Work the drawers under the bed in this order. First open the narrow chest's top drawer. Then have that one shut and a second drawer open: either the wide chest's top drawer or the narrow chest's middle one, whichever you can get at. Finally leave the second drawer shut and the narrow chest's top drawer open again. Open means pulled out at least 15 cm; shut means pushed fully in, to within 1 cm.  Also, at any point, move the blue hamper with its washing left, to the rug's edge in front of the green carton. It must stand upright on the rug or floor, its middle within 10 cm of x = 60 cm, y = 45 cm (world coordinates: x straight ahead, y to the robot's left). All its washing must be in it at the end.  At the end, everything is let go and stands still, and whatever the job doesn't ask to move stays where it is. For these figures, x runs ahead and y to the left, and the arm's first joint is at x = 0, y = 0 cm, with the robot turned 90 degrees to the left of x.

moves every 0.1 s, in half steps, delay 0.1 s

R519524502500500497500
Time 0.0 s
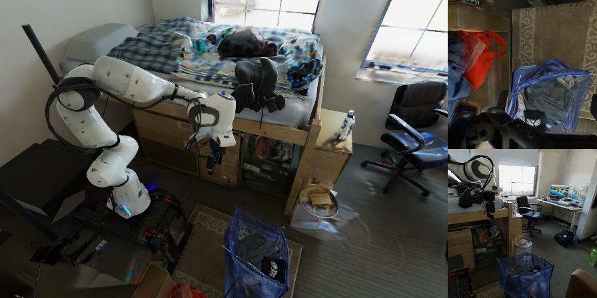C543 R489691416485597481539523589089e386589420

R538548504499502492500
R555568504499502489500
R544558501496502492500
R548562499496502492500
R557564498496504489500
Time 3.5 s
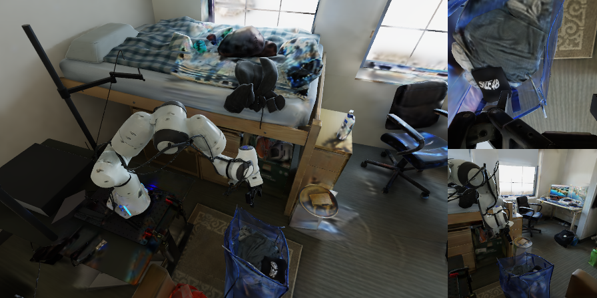C543 R546766421521594475555510583089e452625411

R543528503497500490500
R539522502497500490500
R536520502497500490500
R534516501498500493500
R533516500498500493500
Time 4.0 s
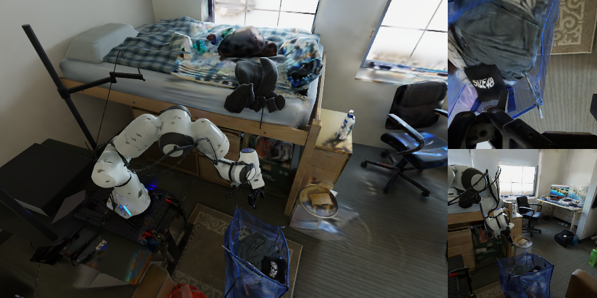C543 R550770422523594474555509583089e455630413

R533516500498500493500
R528512499498498493500
R523508500498498493500
R520504500498498493500
R517500501499498494500
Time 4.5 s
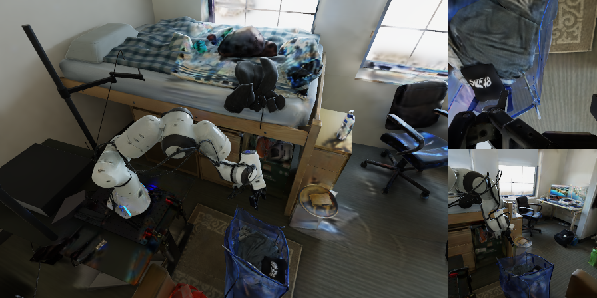C543 R551772422524593474556509583089e457632413

R517500501
R517498501
R514500498
R510502500
R504502501
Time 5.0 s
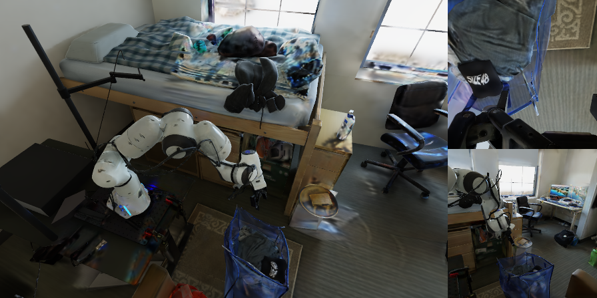C543 R553772422526593474555508583089e457633413

hold
hold
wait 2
R507526490500500500493
R515554484500500500493
R517566481500500500495
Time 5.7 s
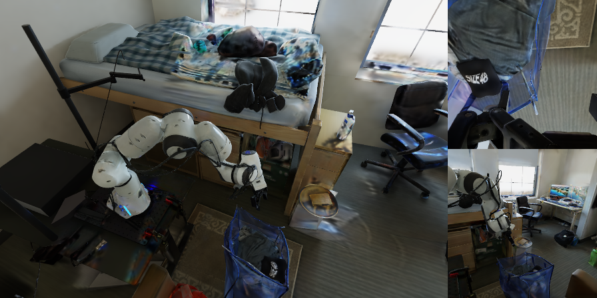C543 R554774421527593473555508583081e458635414

R523584480500500500494
R529590479500500500494
R531578483500500500495
R533580483
R536582482
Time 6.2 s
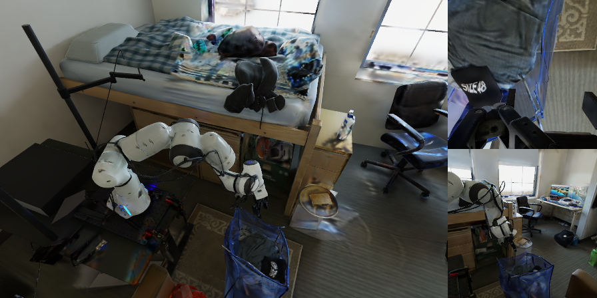C543 R556787417526593473556509583075e462646413

R531564486
R531564483501498498495
R531564483501498498495
R527548485
R524550486
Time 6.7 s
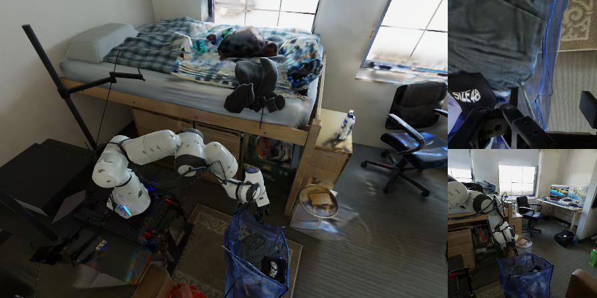C543 R560801414526592472557508582070e465659413

R523546487
R523544487
R519534489
R516530489
R513526490
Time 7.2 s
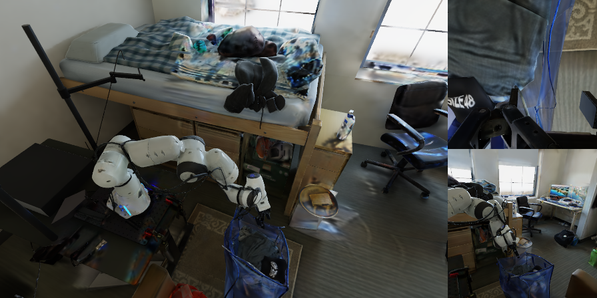C543 R563807412527592472556509582070e466667412

R513522490
R512522491
R512522491
R509522492
R509520492
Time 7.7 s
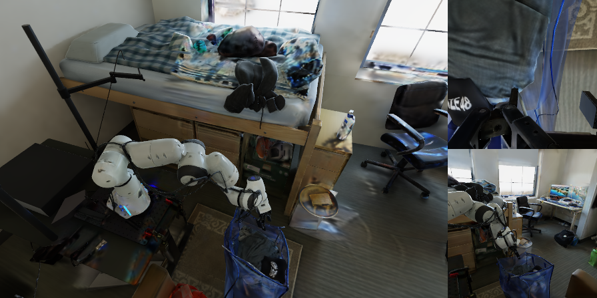C543 R564811411528592472556509583070e466672412

R505516494505500504460
R504510495505500504460
R502506497504500505460
R502504497504500505460
R501504498505500504460
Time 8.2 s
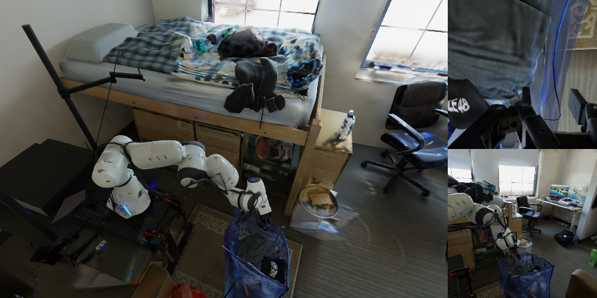C543 R565812410528592472555509583037e466674412

R500504497504502505463
R498504499504500505473
R498502499502500504482
R498502499500500503491
R498502499499500502491
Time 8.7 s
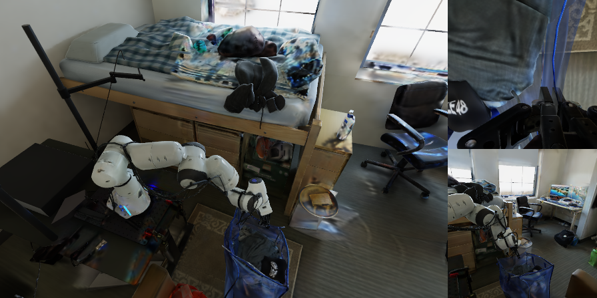C543 R565813410527593474555507583009e466674411

R498502499499500502491
hold
hold
hold
hold
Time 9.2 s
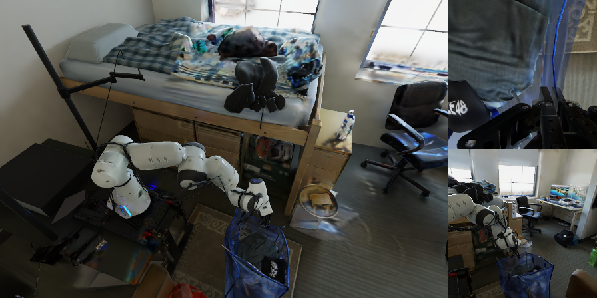C543 R565813410527593474555508583009e466675410

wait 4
R504492498
R510484500
R516478499
R520470500
R526462512
R533454523
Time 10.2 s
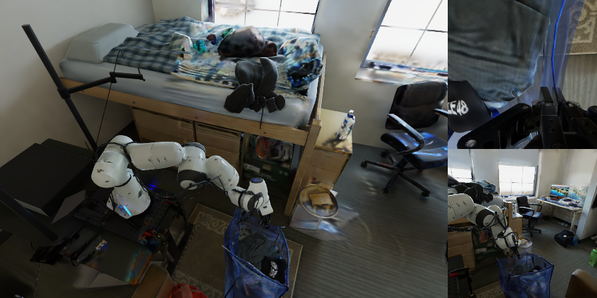C543 R565813410525593473555509583009e466675411

R543446543500496497491
R550438563501494496491
R553438589500490493491
R557438612502486491491
R560438632503482490491
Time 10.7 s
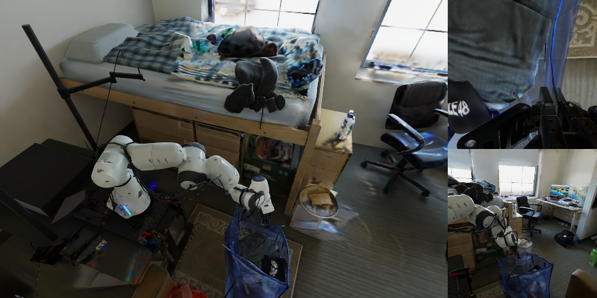C543 R566813414522593472554512583009e466676412

R558438618504486488491
R560436625507486488491
R559438629507486488491
R558438638507482488491
R555438618505486486491
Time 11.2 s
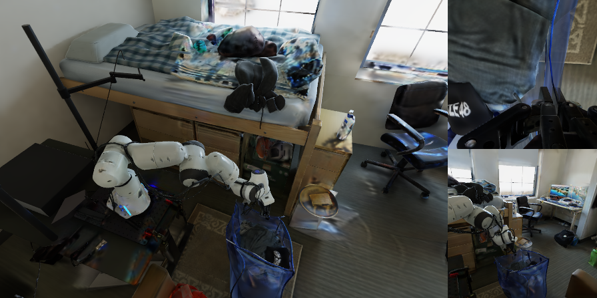C543 R568813428524594474546513588009e466679418

R551440597505490486491
R549440603507490488491
R546440617506488489491
R545440608506490489491
R544440627507486488491
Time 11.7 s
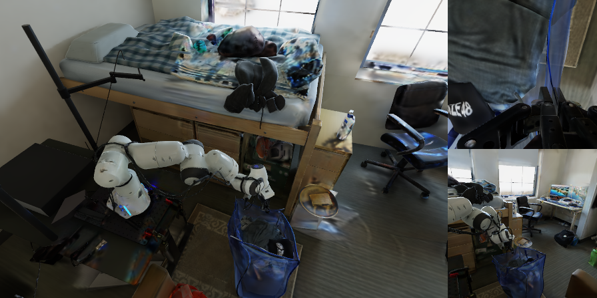C543 R569812438525593475540513590009e465682422

R541440643507484488491
R542440626507486488491
R541440610510490487491
R541440617510488487491
R538440628509486489491
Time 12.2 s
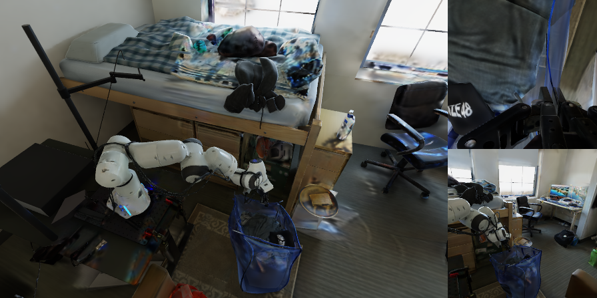C543 R569812448527593477535513593009e464684427

R536442621509486489491
R532440636509484489491
R529440649510482487491
R531440630510486487491
R532440613510490487491
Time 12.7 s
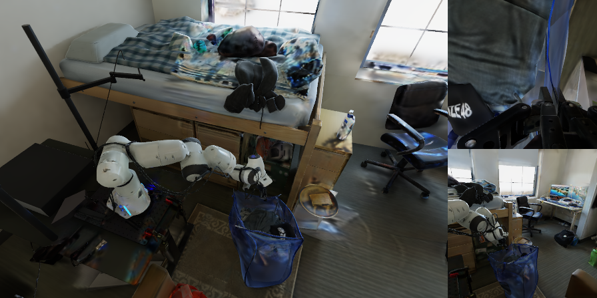C543 R568812461528594479527514595009e462687431

R528440620510488487491
R524440632510484487491
R523442624509486489491
R518440640510484487491
R514440652511482489491
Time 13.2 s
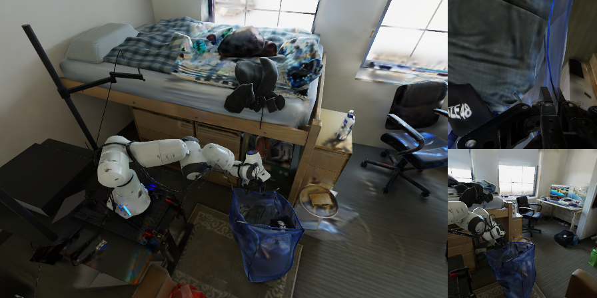C543 R567813470530593480520514597009e461689436

R517440635511484489491
R520440619511488489491
R516440626511486489491
R511440637511484489491
R511442630511484489491
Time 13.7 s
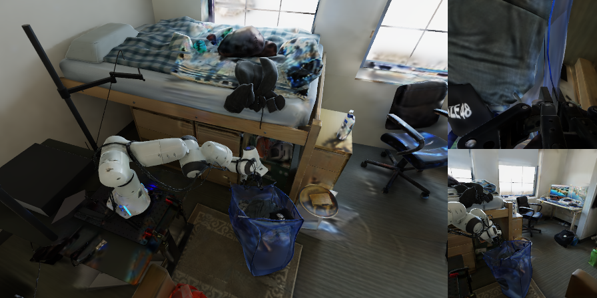C543 R565812480531594482514514598009e459691440

R503440644513482490491
R497440654513480490491
R502440638513486490491e481490551
R507440622514490488491
R502440628514488488491
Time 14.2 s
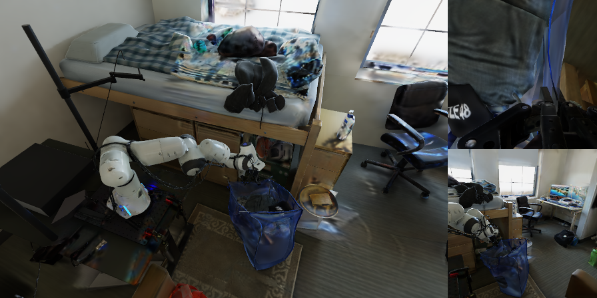C543 R561812491531594485505514599009e457692444

R498442637514482488492
R500442631514482488492
R494446632514482488492
R492448628514484488492
R493450624516486489492
